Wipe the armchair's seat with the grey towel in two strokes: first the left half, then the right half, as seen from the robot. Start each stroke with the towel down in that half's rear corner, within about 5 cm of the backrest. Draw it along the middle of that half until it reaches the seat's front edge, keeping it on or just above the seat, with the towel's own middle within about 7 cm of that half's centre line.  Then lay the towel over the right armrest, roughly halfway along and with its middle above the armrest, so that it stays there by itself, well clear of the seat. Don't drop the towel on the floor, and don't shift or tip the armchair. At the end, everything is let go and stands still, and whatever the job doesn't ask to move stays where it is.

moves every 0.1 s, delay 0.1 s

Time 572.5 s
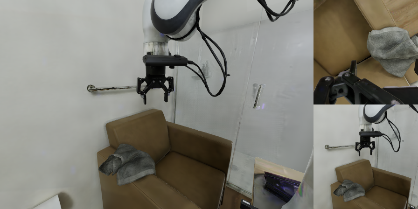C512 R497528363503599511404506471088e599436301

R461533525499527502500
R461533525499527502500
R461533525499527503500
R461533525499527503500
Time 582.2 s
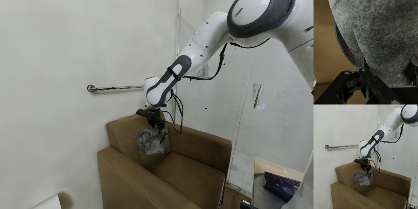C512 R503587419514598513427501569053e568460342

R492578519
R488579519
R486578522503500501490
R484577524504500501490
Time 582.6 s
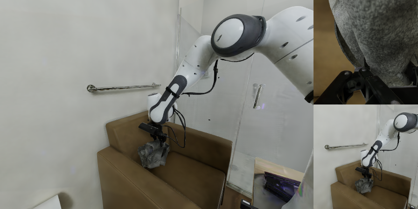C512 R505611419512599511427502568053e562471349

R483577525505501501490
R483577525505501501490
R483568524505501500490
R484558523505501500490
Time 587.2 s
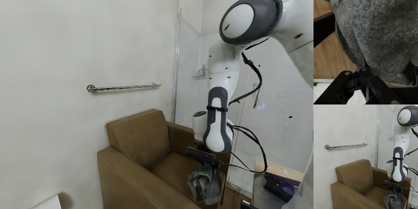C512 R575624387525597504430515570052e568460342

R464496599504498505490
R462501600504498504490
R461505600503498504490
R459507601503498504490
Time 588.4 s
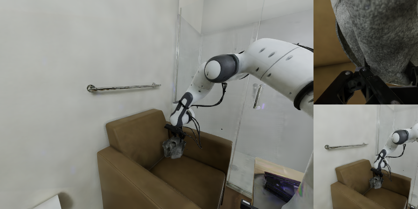C512 R547627465511598518428496569052e573490369

R481559542
R485551530
R488542523
R490524519
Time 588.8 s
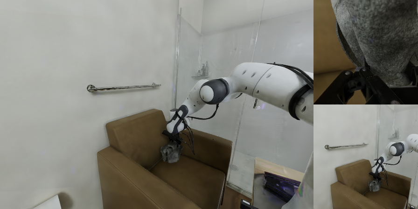C512 R544645473511598517428496569052e573511374

R491510516
R492500514
R494500512
R496500510
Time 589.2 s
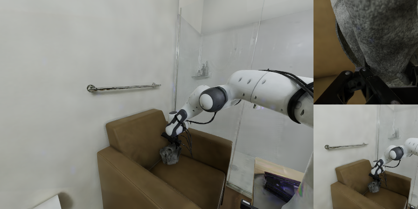C512 R543649475511598517428496569052e573518375

R497500509
R497500508
R497500507
R498500504
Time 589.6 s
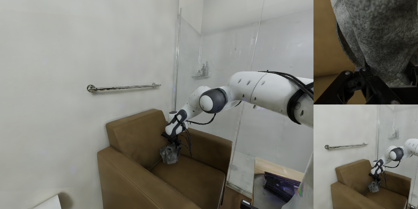C512 R542649477510598517428495569052e574520375

R498500502
hold
hold
hold
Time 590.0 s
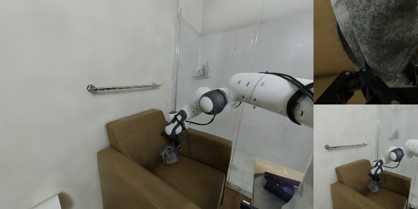C512 R541649478510598518427495569052e574521375

hold
R501500498
R513500489
R524499480
R541499466499500499490
R554497453498500498490
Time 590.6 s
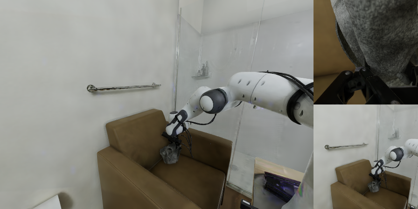C512 R544649477510598518427494568052e575519375

R563496442497500498490
R564493434496500498490
R562486431495500498490
R563481430495500497490
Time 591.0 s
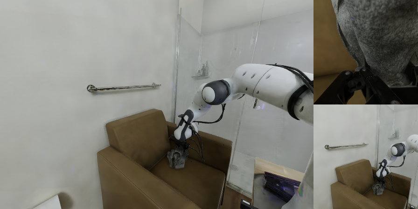C512 R561653467510598518427495569052e577509376

R562476432496500498490
R561473434497500498490
R561472435498500498490
R560472435
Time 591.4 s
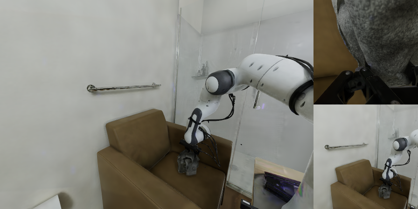C512 R579653452513598514428499569051e581499376

R559474436498499498490
R558475436
R557477438498499499490
R557478439
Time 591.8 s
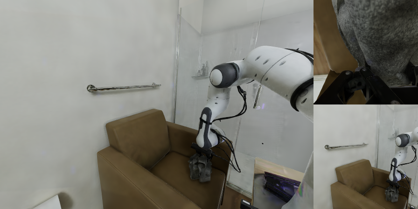C512 R598651437515598513428502570051e586491376

R556480440498499499490
R555480440
R548481446
R540481452499500500490
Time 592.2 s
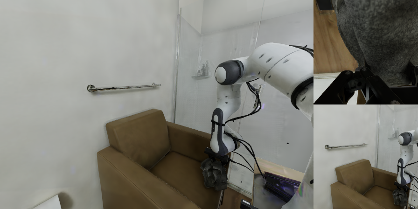C512 R617650422518598511428505569051e592488376

R523481467
R508481479
R498482488
R494482492
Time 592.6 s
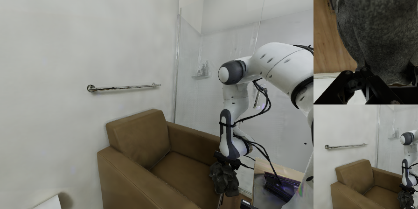C512 R626650413519598510429506570051e596487377

R495483492
R495484492
R496486492
R498489493
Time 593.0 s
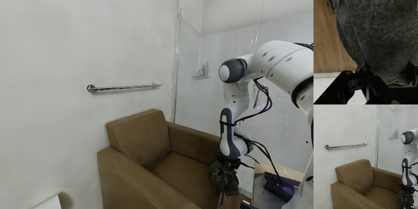C512 R625648413518598511428506569051e596485376

R500493495
R501498498
hold
R501503501
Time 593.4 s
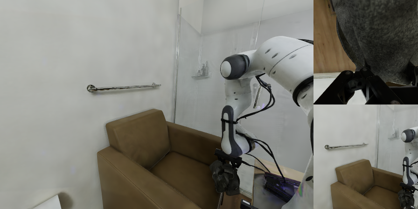C512 R624645411517598510428505569051e597482375

R500503502
R500503502
R500503502
R500503502
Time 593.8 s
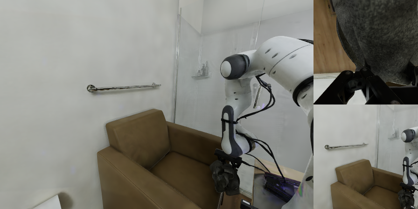C512 R624645411517598510428505569051e597482375

R500503502
R500503502
R500503502
R500503501
R501502501
hold
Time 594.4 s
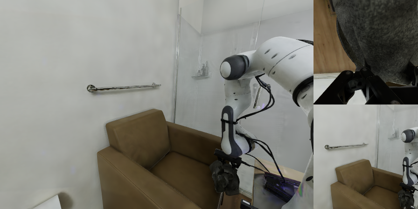C512 R624645411517598510428505569051e597482375

hold
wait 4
R495486502
R491472506
R485449510500500501490
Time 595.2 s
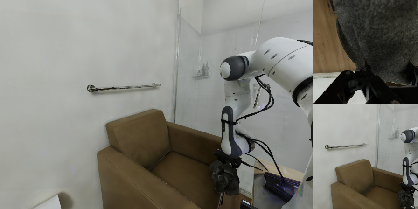C512 R624645412517598511428505569051e596481374

R481430511
R478417508499500502490
R477410506
R477409502498500502490
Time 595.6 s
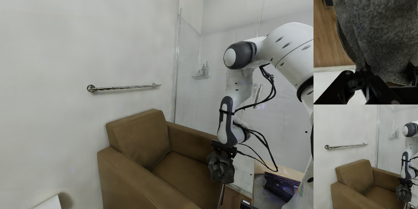C512 R619630420517598514428502569051e596469367

R478410500497500502490
R478412499497499502490
R478413499498499502490
R478416503498499502490
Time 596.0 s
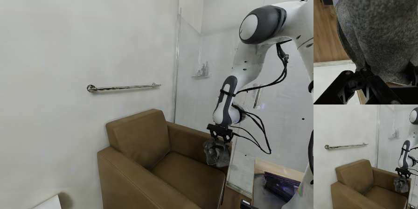C512 R612605426516598515428501570051e597452350

R478419507498499502490
R479427520499499502490
R480433534501499501490
R482449550503499499490
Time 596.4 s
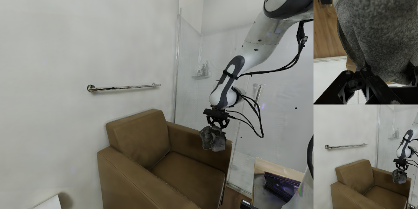C512 R606582432514598516428499569050e601443336

R483464560504500497490
R484481569504500496490
R486494575504501495490
R487502580504501495490
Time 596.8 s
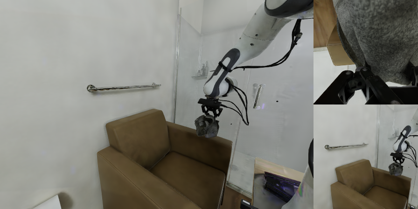C512 R601569449515596524427494569050e599444336

R487506583504501495490
R486506585504501495490
R486506586504501496490
R485506586504501496490
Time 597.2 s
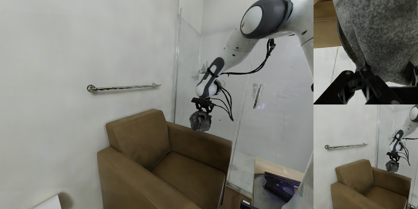C512 R598568472520593531427493568050e593453350

R485506586505502497490
R482516578503502499490
R478525570
R473538557499501502490
